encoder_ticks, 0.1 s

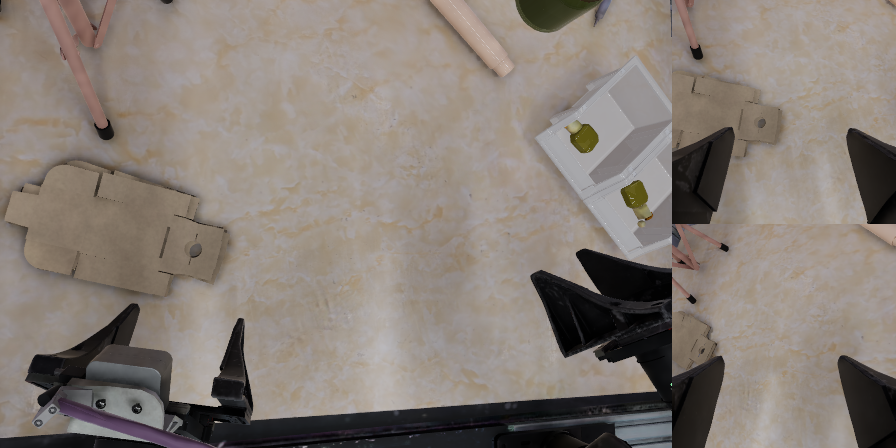R joints 28 49 46 -15 5 28, 282 -155 251, 87 37 -33, 22 -88 -43, 91. L joints -25 35 42 -29 -11 -18, 241 222 232, 90 -21 -39, -13 -97 21, 91. Camera 302 199 703, 5 -24 -97, -1 -97 24
2372,2601,2566,1873,2107,2363,91,1762,2451,2529,1713,1926,1849,91

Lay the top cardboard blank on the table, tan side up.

2372,2601,2566,1873,2107,2363,91,1755,2479,2533,1705,1890,1805,91
